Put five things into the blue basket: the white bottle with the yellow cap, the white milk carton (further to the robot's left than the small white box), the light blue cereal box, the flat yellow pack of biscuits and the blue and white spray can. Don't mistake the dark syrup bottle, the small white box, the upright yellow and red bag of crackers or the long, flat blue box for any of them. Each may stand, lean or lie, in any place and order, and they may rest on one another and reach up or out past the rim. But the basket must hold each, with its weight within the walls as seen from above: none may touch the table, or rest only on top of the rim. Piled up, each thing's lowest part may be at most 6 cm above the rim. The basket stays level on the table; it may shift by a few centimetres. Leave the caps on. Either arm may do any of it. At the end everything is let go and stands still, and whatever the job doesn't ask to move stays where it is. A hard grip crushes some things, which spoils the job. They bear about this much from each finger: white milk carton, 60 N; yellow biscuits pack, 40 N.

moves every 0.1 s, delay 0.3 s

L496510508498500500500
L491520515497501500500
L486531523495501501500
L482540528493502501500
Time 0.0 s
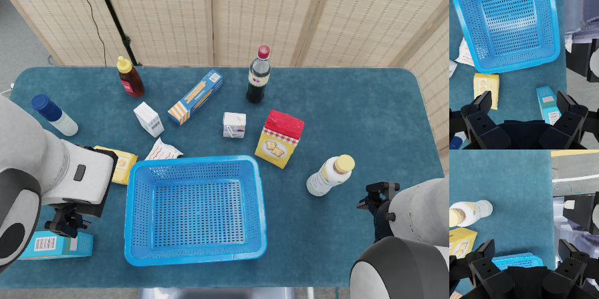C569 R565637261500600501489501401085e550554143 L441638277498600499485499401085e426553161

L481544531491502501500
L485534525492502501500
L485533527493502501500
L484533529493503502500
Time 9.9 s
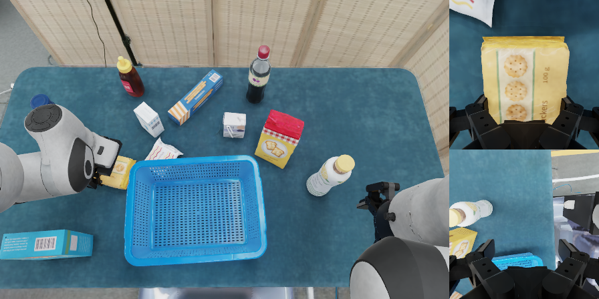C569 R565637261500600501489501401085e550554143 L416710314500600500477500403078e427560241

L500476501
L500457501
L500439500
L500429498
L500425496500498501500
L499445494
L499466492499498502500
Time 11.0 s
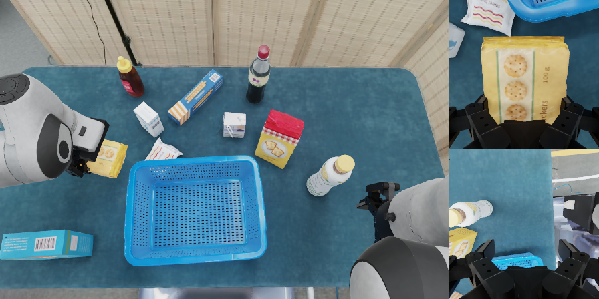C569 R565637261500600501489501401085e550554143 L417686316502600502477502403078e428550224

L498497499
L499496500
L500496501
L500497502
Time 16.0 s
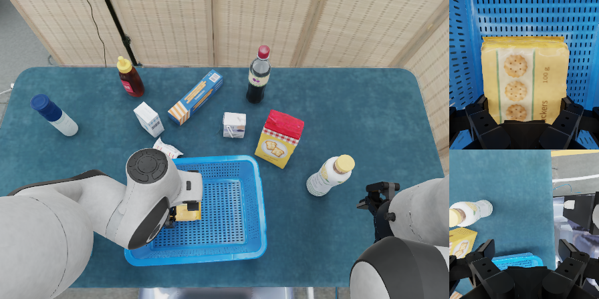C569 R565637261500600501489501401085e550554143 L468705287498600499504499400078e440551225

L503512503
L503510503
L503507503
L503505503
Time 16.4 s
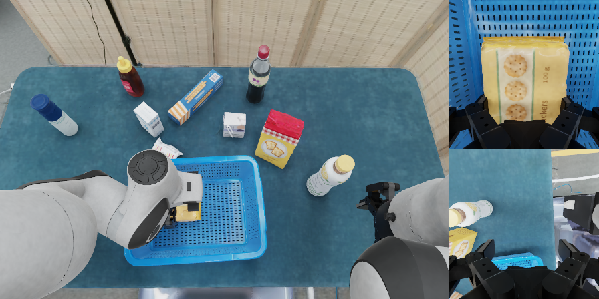C569 R565637261500600501489501401085e550554143 L468707287498600499504499400078e441553228

L503504503
L502503502
L502503500
L501502500
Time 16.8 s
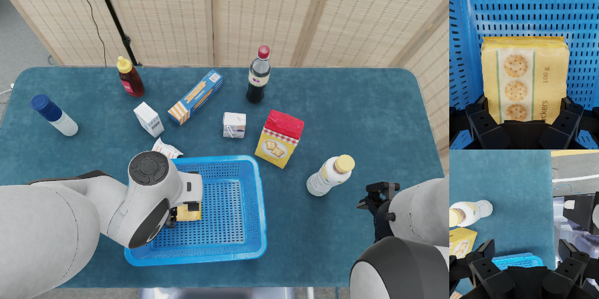C569 R565637261500600501489501401085e550554143 L468708287499600499504499400078e441553229

hold
hold
hold
hold
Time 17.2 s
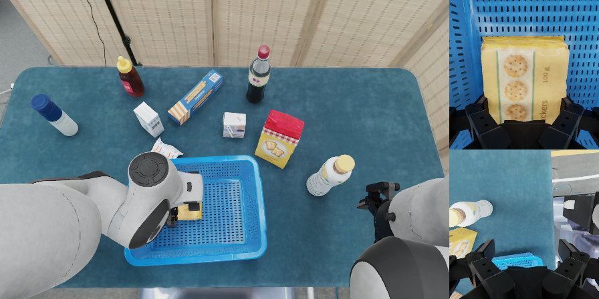C569 R565637261500600501489501401085e550554143 L469709288499600500504500400078e441554230

hold
L500502499500499500507
L500502499500499500507
L500502499
hold
L499493500
L499487500
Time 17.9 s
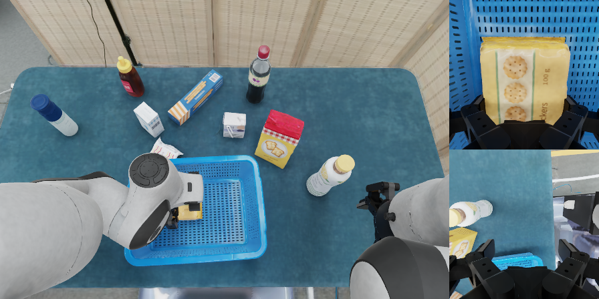C569 R565637261500600501489501401085e550554143 L469710288500600500505500400085e441554231

L499482500
L499477500
L499471499
L498468498
L496460496
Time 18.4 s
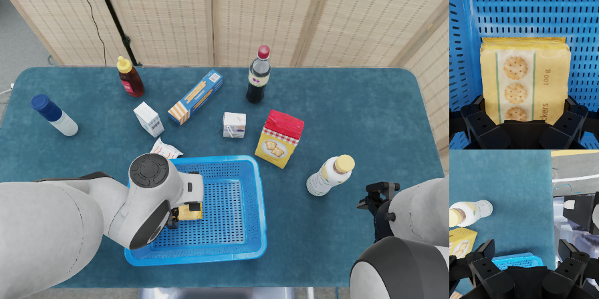C569 R565637261500600501489501401085e550554143 L469709288500600501505501400085e441554230

L493454494
L482448489499503500500
L471444484499503500500
L456445476499503500500
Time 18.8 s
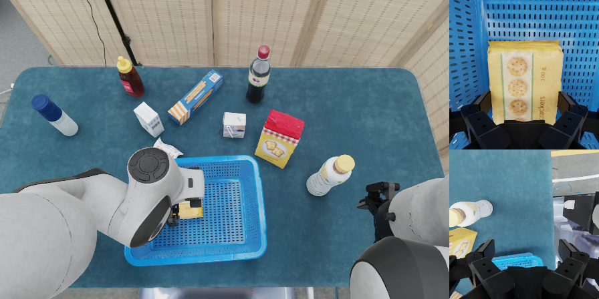C569 R565637261500600501489501401085e550554143 L470703289500600501507501400085e440551224

L444447470499503499500
L442455467
L445462467
L451469467500503499500
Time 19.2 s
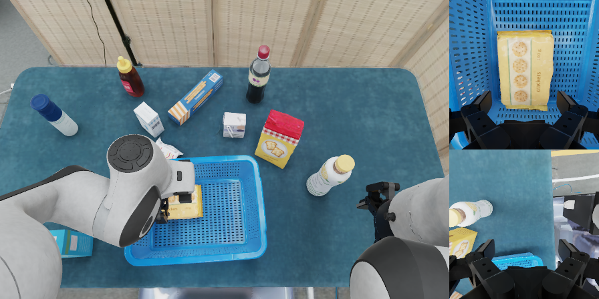C569 R565637261500600501489501401085e550554143 L463690289499600500506500400085e437547210

L466478472500503499500
L467481473500503499500
L464482473500503499500
L457481472500504500500
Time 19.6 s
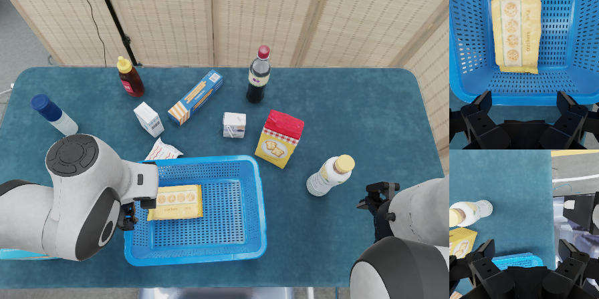C569 R565637261500600501489501401085e550554143 L447680283499600500505500400085e432545193

L464484475500503500500
L463484474500503500500
L462484473500504500500
L458484472500504500500
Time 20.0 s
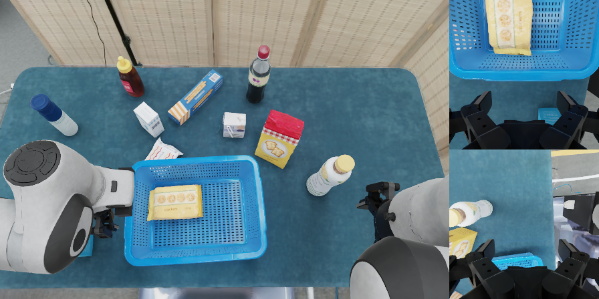C569 R565637261500600501489501401085e550554143 L437676279500600500505500400085e430546183

L467486475500503499500
L466487475500503499500
L465487474500504499500
L460487472500504500500
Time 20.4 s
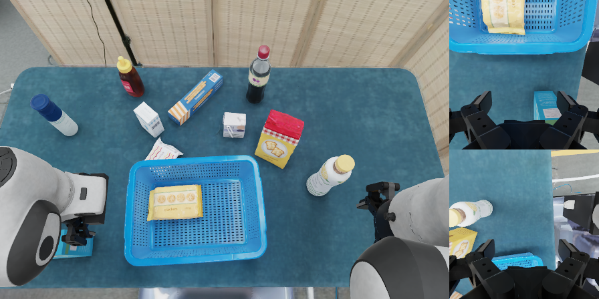C569 R565637261500600501489501401085e550554143 L426672275499600500505500400085e429548174

L468490475500504499500
L468491475500504499500
L468493474500504499500
L467493474500504499500
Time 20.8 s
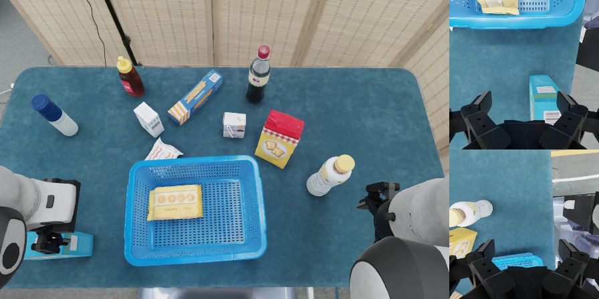C569 R565637261500600501489501401085e550554143 L415669271499600500504500400085e430550168

L474495477500503499500
L479497479500503499500
L483500481500504499500
L485502482500504499500
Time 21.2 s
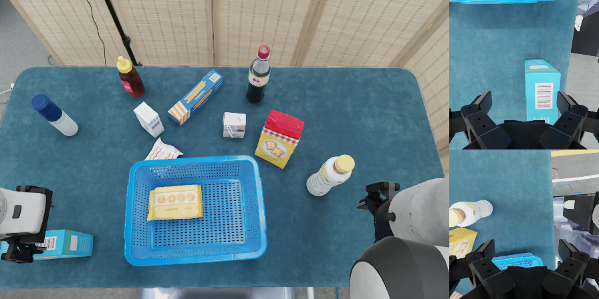C569 R565637261500600501489501401085e550554143 L404667267499600500503500400085e431551164

L487502483500504499500
L490502485500503499500
L494501488500503499500
L497504489500503499500
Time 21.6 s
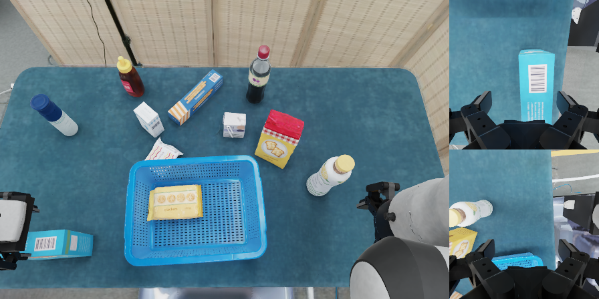C569 R565637261500600501489501401085e550554143 L397667264499600500503500400085e432552163

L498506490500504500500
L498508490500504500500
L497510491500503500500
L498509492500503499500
